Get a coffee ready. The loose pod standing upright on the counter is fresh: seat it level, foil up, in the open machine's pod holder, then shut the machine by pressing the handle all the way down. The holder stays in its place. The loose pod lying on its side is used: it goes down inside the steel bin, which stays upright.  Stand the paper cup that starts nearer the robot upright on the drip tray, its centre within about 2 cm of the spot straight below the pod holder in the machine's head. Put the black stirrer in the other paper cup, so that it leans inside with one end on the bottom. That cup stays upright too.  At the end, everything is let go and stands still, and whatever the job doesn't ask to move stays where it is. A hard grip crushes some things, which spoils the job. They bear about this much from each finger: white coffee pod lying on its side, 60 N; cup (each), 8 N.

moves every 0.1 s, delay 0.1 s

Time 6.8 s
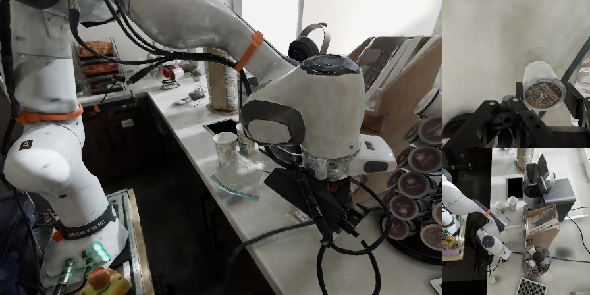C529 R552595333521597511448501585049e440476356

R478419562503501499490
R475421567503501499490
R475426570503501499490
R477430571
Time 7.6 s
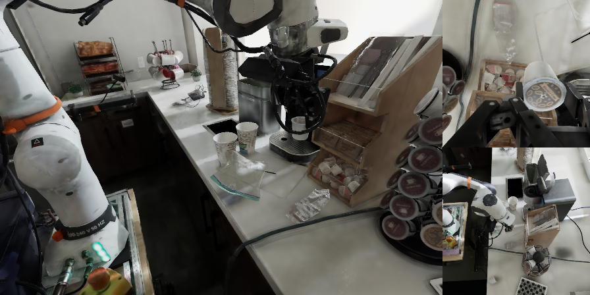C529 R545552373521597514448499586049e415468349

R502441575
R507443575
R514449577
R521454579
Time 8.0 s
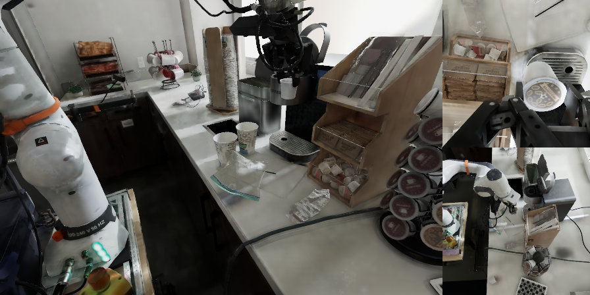C529 R543533396521596516448498585049e415468353

R528465584
R534473588
R535488590
R536500592
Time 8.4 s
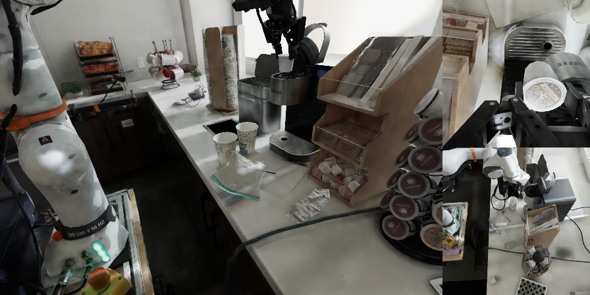C529 R548522421522597514448499585049e424471363

R529509578
R523513564
R516508540
R510500521
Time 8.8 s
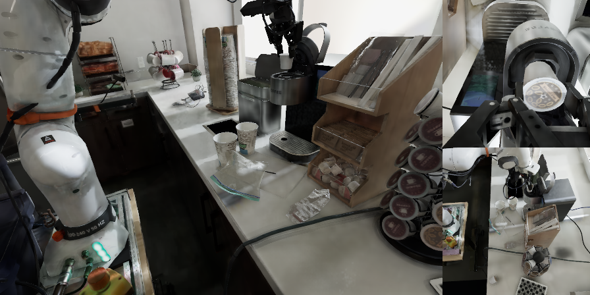C529 R554526443522597512448501585049e436477376

R506494509
R502491504
R501492503
R501495502
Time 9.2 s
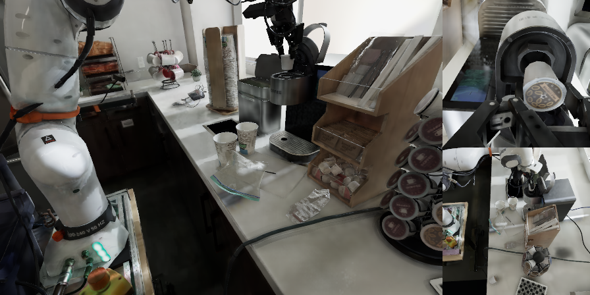C529 R555526446522597512448501586049e438480379

R501497502
R501499501
hold
R501501501
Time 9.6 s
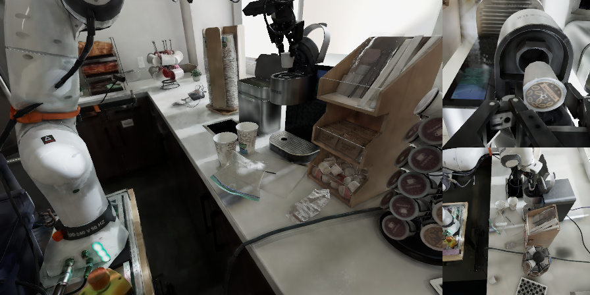C529 R556525446522597513449500586049e439480379

hold
hold
hold
hold
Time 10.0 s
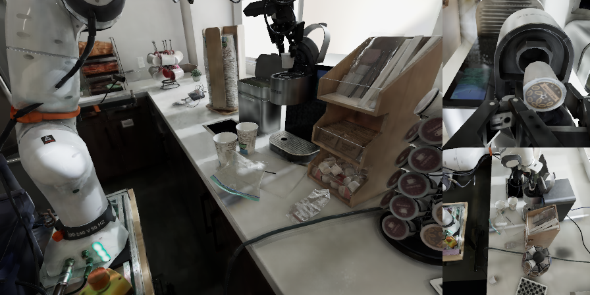C529 R556525447521597513449500586049e439480379

hold
R500505500
R501511500
R501515500
R501518500
R501519501
R501518501
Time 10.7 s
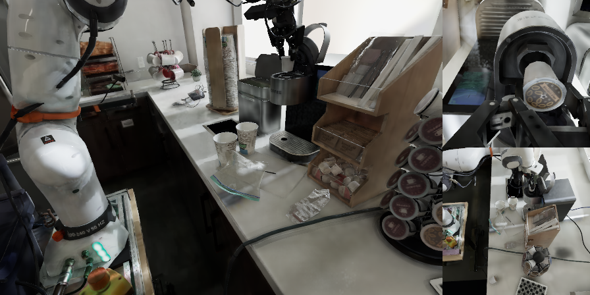C529 R556529447520597512449500586049e439481380

R501520501
R500522500
R500524500
R499526500
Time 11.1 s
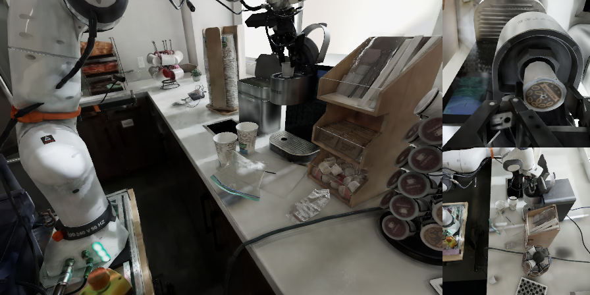C529 R557534447520597512449500586049e440481380

R498519500501499498515
R498511500501499498515
R498505500501499498515
R498501500501499498507
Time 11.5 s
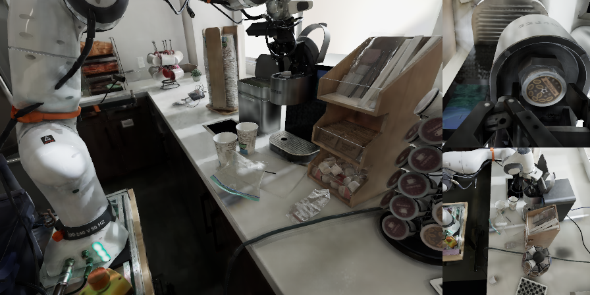C529 R557539447520597512449500586060e439481380

R498501500
R498501500
R497501499
R496500498
